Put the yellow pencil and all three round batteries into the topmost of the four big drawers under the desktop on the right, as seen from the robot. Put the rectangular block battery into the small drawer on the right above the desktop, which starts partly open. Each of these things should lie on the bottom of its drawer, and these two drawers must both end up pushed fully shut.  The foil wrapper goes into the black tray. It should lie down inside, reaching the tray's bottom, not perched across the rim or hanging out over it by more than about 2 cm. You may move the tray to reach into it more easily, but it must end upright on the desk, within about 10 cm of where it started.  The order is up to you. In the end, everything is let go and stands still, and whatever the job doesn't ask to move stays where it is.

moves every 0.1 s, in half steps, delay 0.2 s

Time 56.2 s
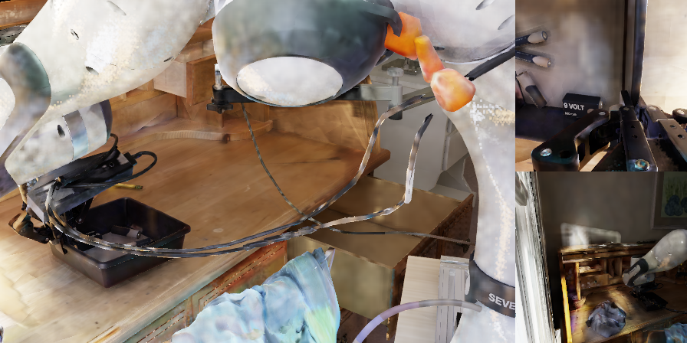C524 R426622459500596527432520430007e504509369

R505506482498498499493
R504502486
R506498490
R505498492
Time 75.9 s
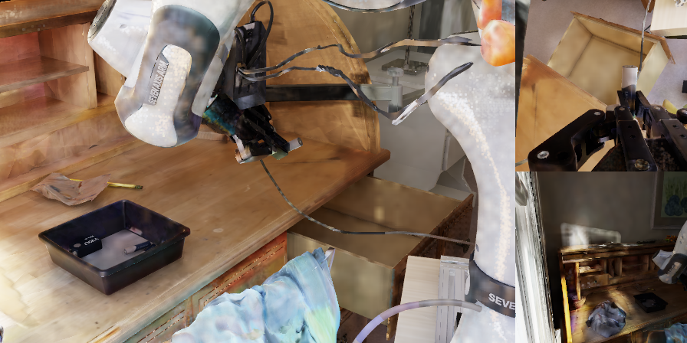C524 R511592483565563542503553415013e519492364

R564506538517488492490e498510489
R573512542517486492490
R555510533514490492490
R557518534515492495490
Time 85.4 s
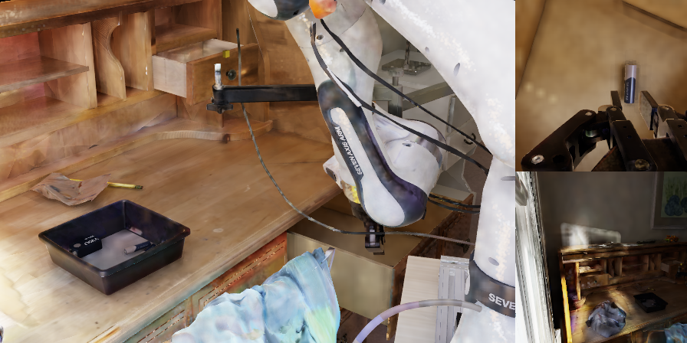C524 R560655521528588539483544412026e513512449

R576400496541528469500
R567404500540522466500
R554404504537514464500
R527410503531502463500
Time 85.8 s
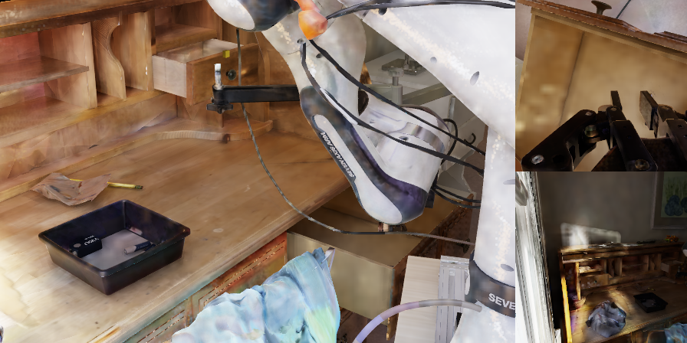C524 R571639517547575547477562425026e501513430

R504414500525492461500
R471420493513480461495
R446424487506472461495
R428432483498470466500
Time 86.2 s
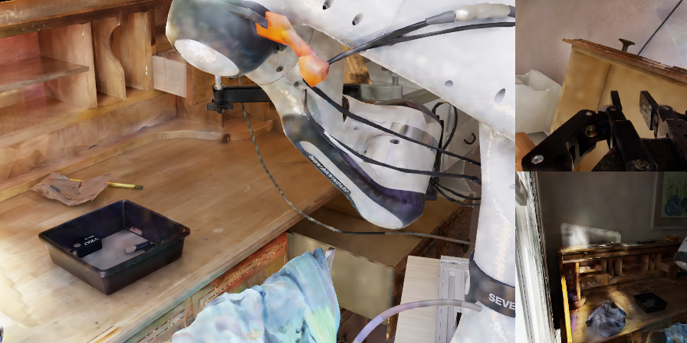C524 R572630514557563552489569429025e495517412

R417440481492468469500
R419450482488468474500
R419458479484472480500
R415464474478476486500
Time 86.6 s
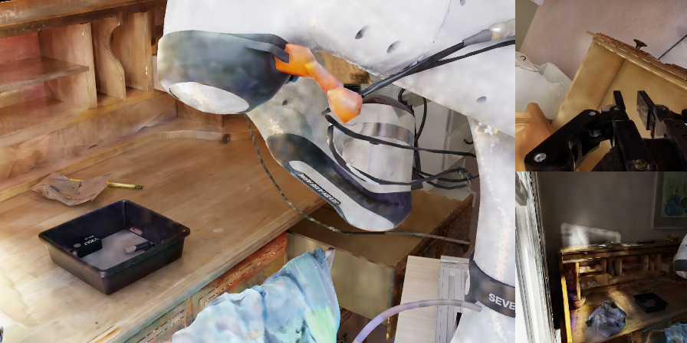C524 R561622509559555560510568427020e494517392

R411468469475480491500
R425478473479486496500
R422482469476488501500
R417484466473488502500
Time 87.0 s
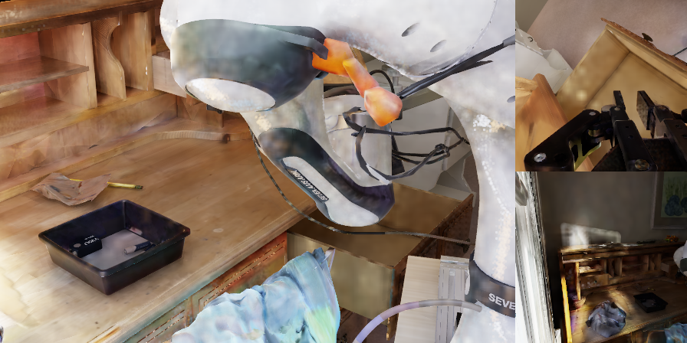C524 R551617505557555562523561424020e499511380

R408482463469488504500
R418486472475490506500
R411488469473492509500
R407488467470492510500
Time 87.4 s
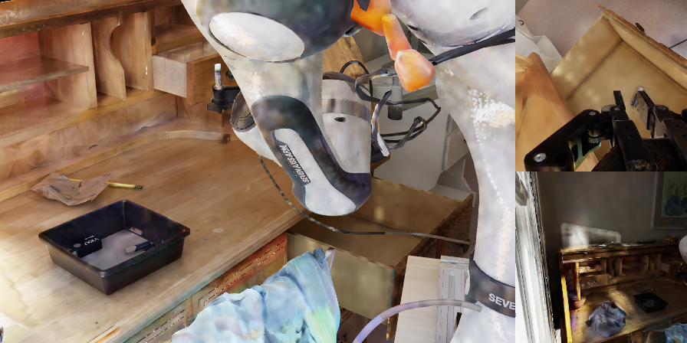C524 R541614499555560558528552420020e506500377

R397484465467492510500
R410486474473494509500
R404486472474494512500
R402486471471494512500
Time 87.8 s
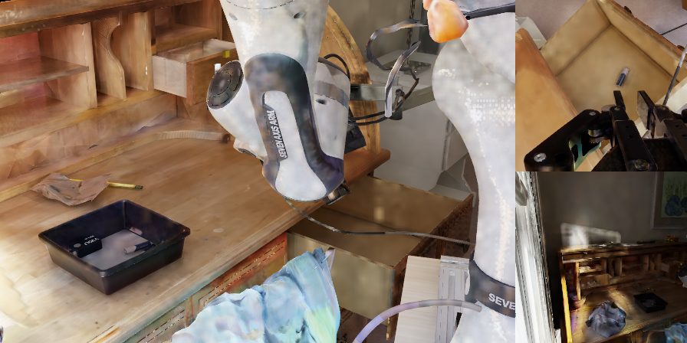C524 R531613493552568552529543414020e514490378

R392484469470492514500
R405484478474492514500
R401484477473492516500
R397484475473490516500
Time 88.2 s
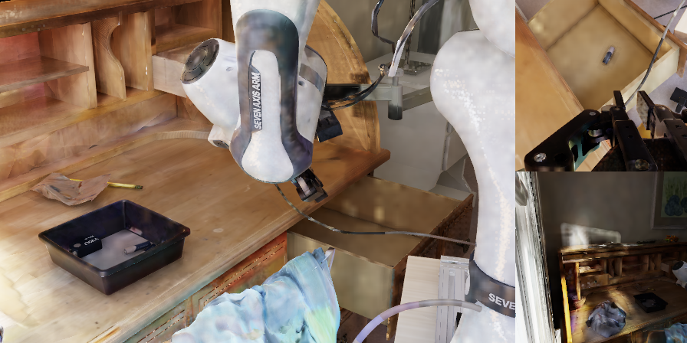C524 R521612488549575545530534411020e521482382

R386484470470490517500
R401484477476492515500
R396486477475490517500
R390488475474488519500
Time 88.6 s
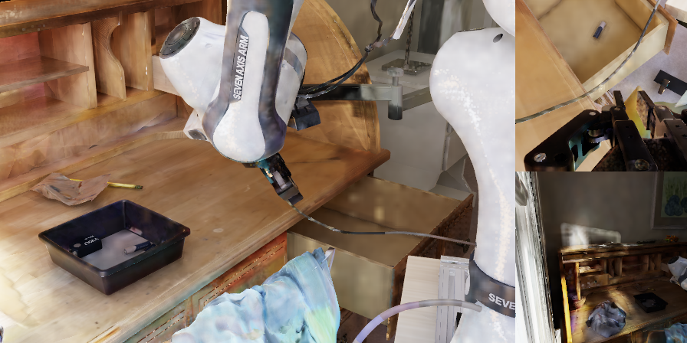C524 R511611483544582538532525409020e527476387

R381490471470486521500
R399490481475490520500
R394488485475490520500
R391488485474488522500
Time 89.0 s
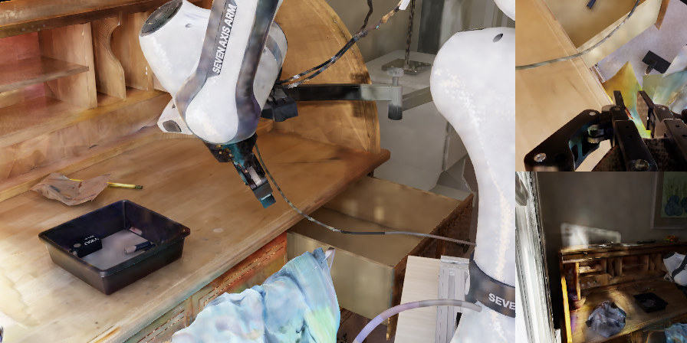C524 R499611478536588531536517408020e530472393

R379488482473484523500
R398488489478486519500
R396488488477484521500
R393492489477484521500e492504535
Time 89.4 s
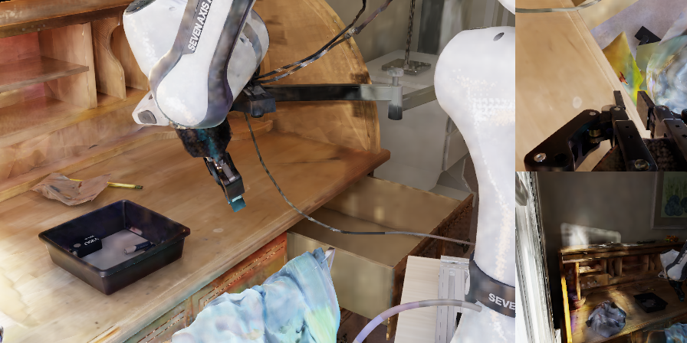C524 R487611475528593523541510409020e532471398

R383494487475480524500
R400492493482484521500
R399498495482484521500
R394504494482482521500
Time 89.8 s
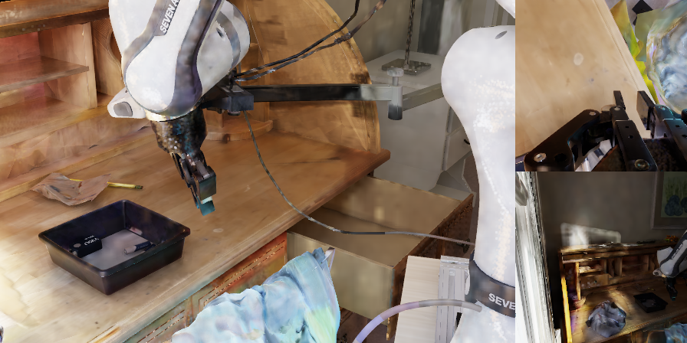C524 R475611471518597515547505412020e531472402

R387512495481480523500
R406512502487484517500
R417524511491486513500
R425534514494488510500
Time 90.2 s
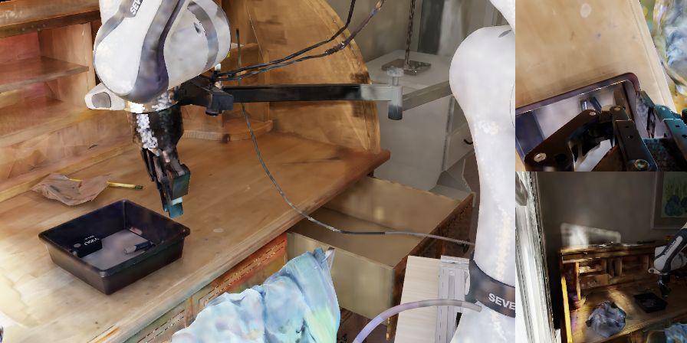C524 R463611468508600506553501415020e529473405

R428540516494488510500
R434540517495490508500
R445534519496492507500
R452534519498494506500
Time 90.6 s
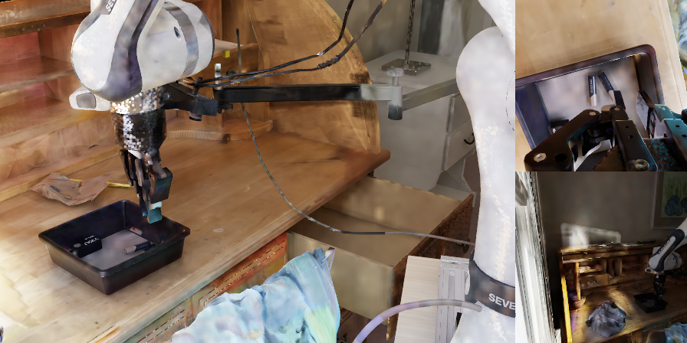C524 R456614467504600502557499418020e525476406

R458532518500494504500
R460532517500496504500
R462532519500496504500
R462534519498496506500
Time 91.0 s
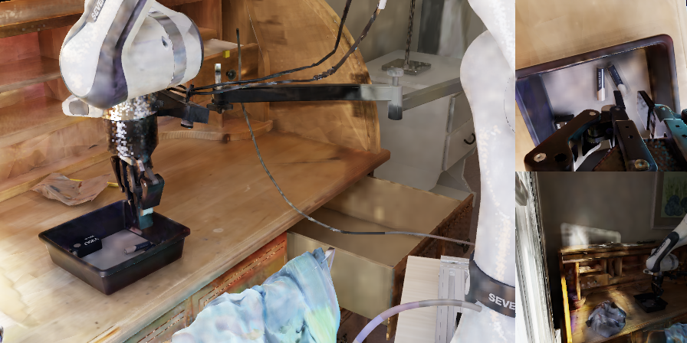C524 R454617468503600501558499418020e521478407

R464534520498496506500
R465530518500496504500
R468526517
R470522514
